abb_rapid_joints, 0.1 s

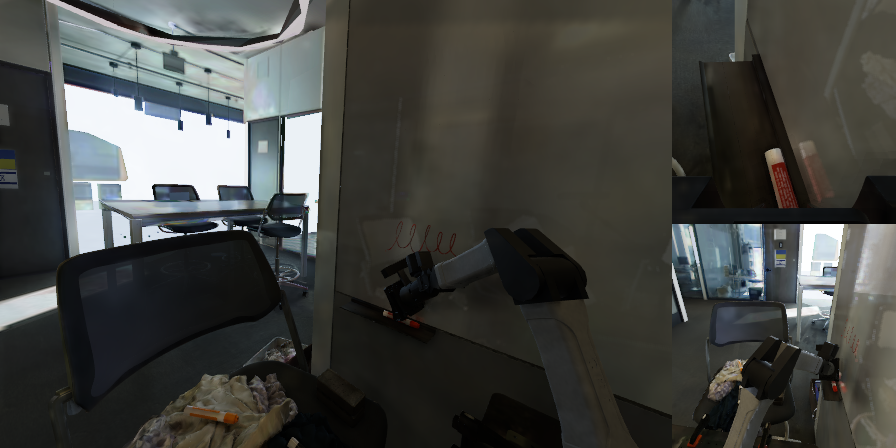R joints -36 120 85 -2 -5 -23, 449 -330 136, 69 -39 -60, -30 -92 25, 36. Camera 119 418 537, 62 -77 -15, -77 -63 5
MoveAbsJ [-36.2,119.8,84.9,-2.2,-5.3,-22.6], vmax, fine, tool0;
g_MoveTo 35.8;

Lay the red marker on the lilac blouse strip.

MoveAbsJ [-36.3,120.4,84.8,-2.0,-5.1,-22.4], vmax, fine, tool0;
